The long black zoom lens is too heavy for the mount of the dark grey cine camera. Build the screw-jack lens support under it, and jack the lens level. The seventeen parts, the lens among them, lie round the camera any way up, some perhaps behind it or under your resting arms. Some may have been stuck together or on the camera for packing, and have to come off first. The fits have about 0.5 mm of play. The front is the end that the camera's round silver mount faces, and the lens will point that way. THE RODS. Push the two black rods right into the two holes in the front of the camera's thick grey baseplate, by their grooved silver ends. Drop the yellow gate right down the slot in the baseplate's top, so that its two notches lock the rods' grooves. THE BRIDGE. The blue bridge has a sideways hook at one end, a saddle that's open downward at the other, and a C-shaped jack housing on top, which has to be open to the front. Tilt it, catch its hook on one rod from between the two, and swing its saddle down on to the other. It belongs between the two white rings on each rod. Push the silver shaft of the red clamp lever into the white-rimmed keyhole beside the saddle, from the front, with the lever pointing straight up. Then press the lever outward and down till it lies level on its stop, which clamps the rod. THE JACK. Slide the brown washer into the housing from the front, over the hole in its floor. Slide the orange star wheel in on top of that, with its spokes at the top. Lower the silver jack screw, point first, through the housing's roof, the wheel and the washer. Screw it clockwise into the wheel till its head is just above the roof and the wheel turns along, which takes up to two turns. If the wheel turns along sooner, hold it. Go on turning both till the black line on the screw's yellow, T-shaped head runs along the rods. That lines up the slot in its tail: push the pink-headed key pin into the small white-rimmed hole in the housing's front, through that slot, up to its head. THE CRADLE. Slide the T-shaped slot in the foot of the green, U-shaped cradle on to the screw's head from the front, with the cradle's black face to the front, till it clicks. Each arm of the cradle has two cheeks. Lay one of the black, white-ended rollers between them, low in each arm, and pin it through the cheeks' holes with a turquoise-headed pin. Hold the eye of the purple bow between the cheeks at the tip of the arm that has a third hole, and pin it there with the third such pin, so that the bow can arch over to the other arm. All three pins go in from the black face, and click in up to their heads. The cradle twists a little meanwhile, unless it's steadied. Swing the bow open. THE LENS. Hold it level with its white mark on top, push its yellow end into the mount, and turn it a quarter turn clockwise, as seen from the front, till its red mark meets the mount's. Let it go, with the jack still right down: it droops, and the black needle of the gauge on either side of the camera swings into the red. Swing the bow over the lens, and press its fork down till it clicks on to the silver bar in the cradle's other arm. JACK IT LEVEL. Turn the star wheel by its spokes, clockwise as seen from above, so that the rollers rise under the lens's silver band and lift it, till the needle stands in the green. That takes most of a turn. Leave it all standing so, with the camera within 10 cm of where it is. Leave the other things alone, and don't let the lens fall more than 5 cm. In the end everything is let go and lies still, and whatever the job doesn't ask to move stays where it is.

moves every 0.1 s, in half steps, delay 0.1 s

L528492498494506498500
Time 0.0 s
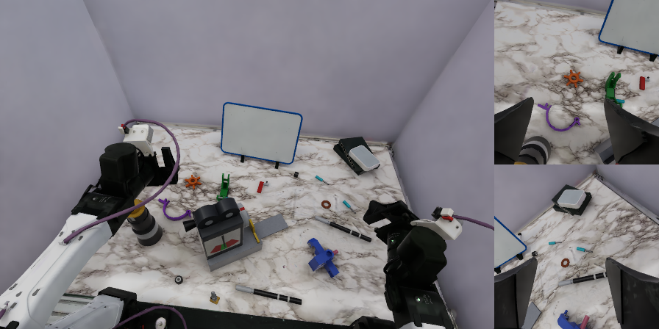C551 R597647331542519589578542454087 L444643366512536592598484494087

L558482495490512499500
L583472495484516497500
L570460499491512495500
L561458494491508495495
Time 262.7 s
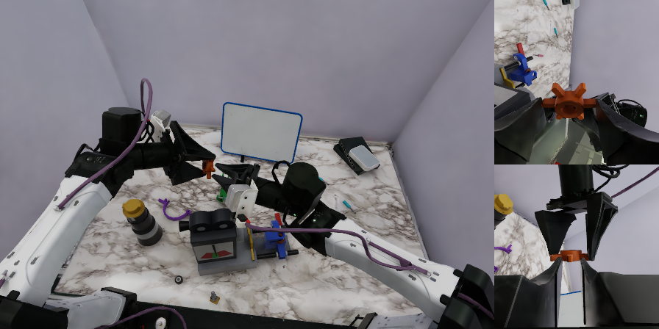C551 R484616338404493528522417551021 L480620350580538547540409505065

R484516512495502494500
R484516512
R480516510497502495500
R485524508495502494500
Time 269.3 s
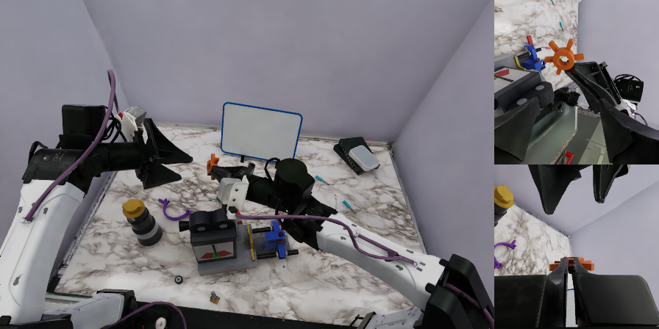C551 R484622344406500534521421557007 L468614342579540546547412496074

R552560541463516491494 L497516495518522524494
R558564537461518490494 L498518493519524527492
R560566536459520491494 L497520491519526527493
R554560529463518492494 L498518493516524524495
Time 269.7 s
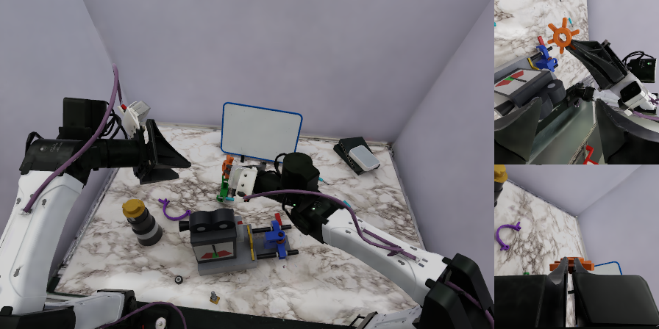C551 R492630351410510542524430567007 L467614341579544542555419481062

R561562527460520494494 L496520492517526526493
R565562527458520493494 L495522490518528529493
R559554520464518495494 L495518490515524526494
R565556520461520496494 L495518490517526526492
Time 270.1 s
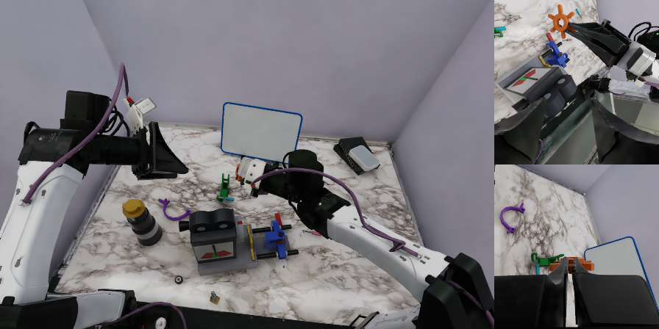C551 R501638356415520549529441575007 L466615340579549537560428466055

R568558517459522498494 L493522487517530526492
R558550510463518497494 L495520490514526523494
R566552510461520498494 L498522485516530524492
R568556504458522499494 L501524477515532526493
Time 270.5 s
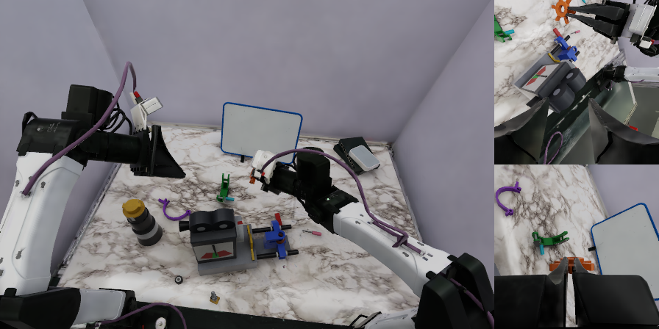C551 R510645359421529554537452580007 L466615338579553531561437452046

R558546501465518499494 L503520478512528523495
R565550499462522501494 L511522472512530523495
R568552496460522502494 L517526466511534524495
R556542495466518502494 L518524470508528521500
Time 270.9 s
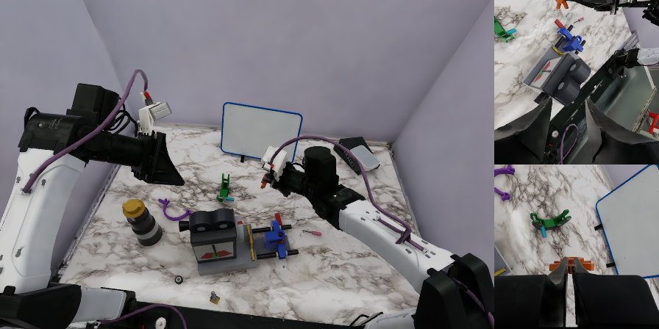C551 R518652360427539557545465582007 L468617334579557524557447438038

R566544491463522503494 L523524461507532523500
R567546487461524503494 L527528454509532526500
R553538485468520502494 L522526463505526523500
R560538483465522504494 L526526450507528523500
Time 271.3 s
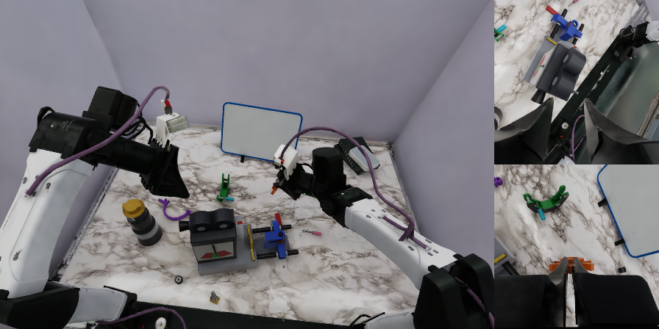C551 R528658361434547558555478580007 L473619326577563512548455425037

R560538481463524505494 L524526443509528524500
R552530481467520504494 L519524447508524521500
R560534477465524506494 L519526433510528522500
R559536472462524507494 L515532431509528524500
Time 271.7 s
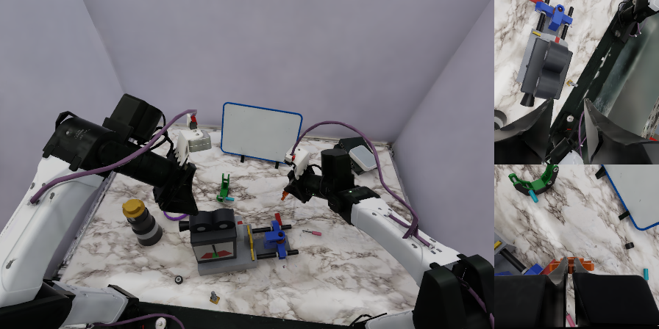C551 R536663360440555558564489576007 L478620318574567505539463416037

R548530473468520507494 L511534445505522523500
R558532468464524508494 L510536436509526524500
R558534464462528509494 L505538437512528523500
R546526466468522507494 L501534450510520520500
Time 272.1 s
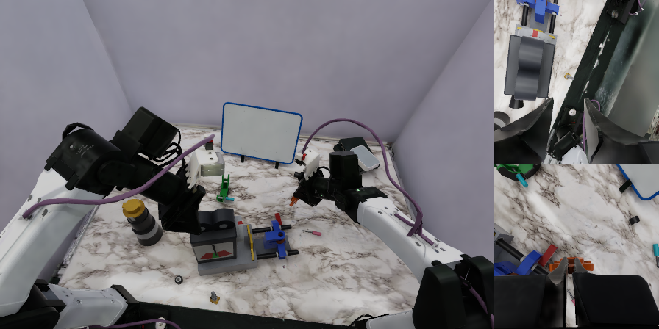C551 R544668357446562557573501569007 L481623307569573497527470408037

R552528462466526508494 L499530443515526519500
R553528458463526510494 L496530444519526521500
R562530450459532510494 L498542434520534523500
R567530446455536511494 L496546434523538522500
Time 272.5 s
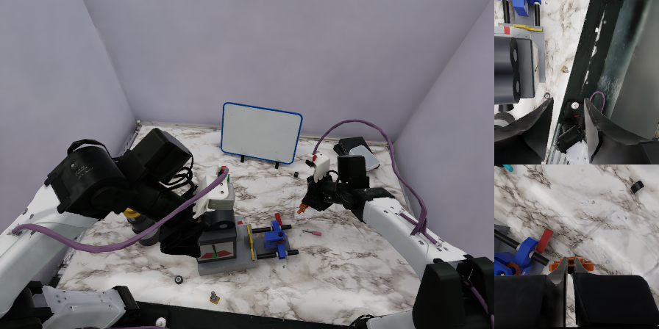C551 R553673354452569554581512557007 L482625295563577490510479403037

R561528439454538513494 L493558454525534520500
R554528433453538515494 L497568470526532519500
R551526430453538515494 L512582489528530517500
R550522428453538515494 L527590500526530517500
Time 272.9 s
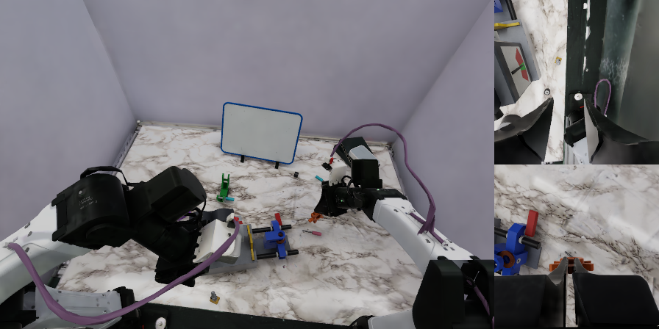C551 R562678348459577549590525537007 L481633286553583484491487401037

R533510443465528512494 L528568511522520511500
R526506445469526513494 L530570518520518508500
R521504446471524512494 L529578522518516508500
R521504446471526514494 L526592519515518511500
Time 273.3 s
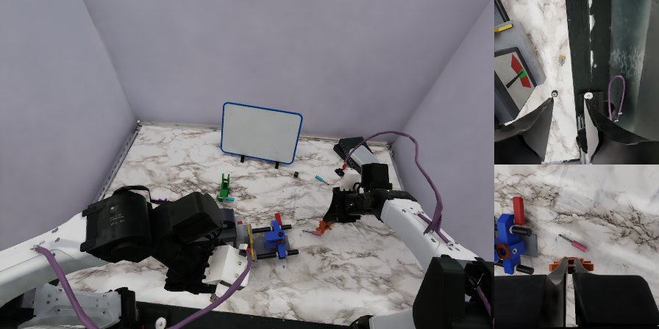C551 R567680343462582543593532520007 L483643286547587485480494402037

R524504445469526513494 L521600519515520513500
R520500443471526514494 L521600521513520511500
R518500443471526514494 L519606521513520511500
R511498451476520511494 L515582517512516508500
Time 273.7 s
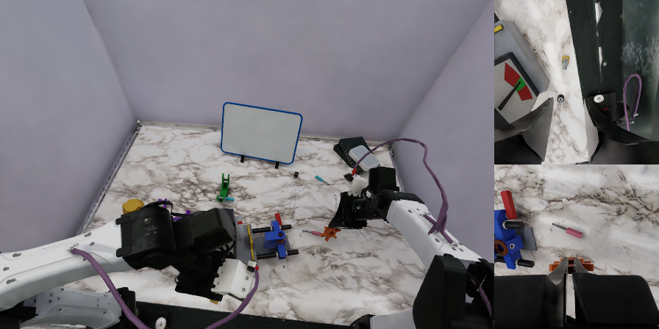C551 R572682338464585538593537504007 L484657287540590484471495404037

R509496450476520511494 L510582516512516508500
R510494449476522511494 L504584514512516508500
R514494443473526513494 L495602511512518510500
R509494450476522511494 L495584509510516509500
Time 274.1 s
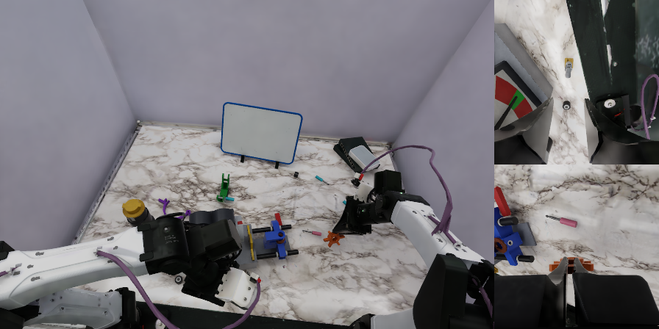C551 R575683334465588534591540491007 L484669288535592483464497407037

R510492442472526514494 L501554509508510507500
R512492437467530517494 L508526509508506502500
R515492425460538519494 L504518508508502502500
R512490420458540520494 L498518506505502504500
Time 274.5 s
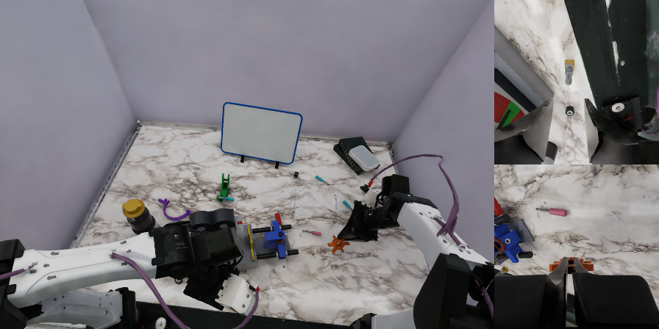C551 R578683329466590529587541474007 L485673289535592483460499409037

R505488418455540522494 L495518503505500506500
R501486416455542522494 L493518502504500508500
R497482415455542524494 L493518502504500508500
R495482417455544524494 L496512501503500505500
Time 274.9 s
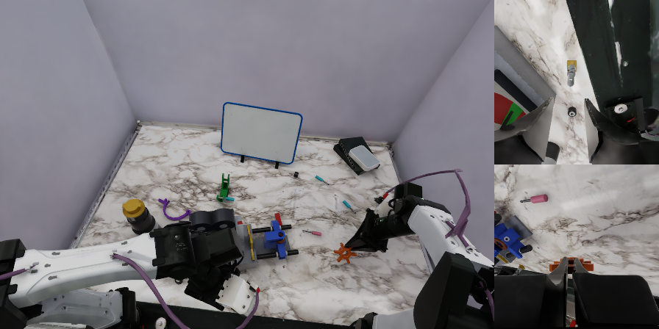C551 R582684321465591520577540451007 L485674289533593484459500409037

R490476417455544524494 L496508501
R488474419454544525494
R483470419454542525494
R481468421454542527494
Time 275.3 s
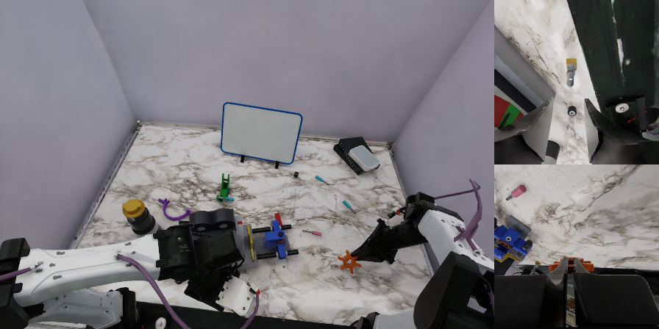C551 R584683314462592513562536430007 L484676290532594485459500409037

R476464421454542527494
R473462425453544529494
R470460430453544529494
R468458435455542530494
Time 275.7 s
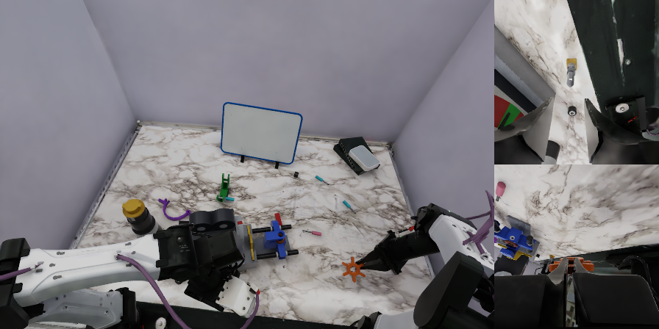C551 R584681307457590506544527414007 L484676290532594485459500409037

R462460453457540529494
R458464468459536529494
R456474494462532528494
R457482516464530528494
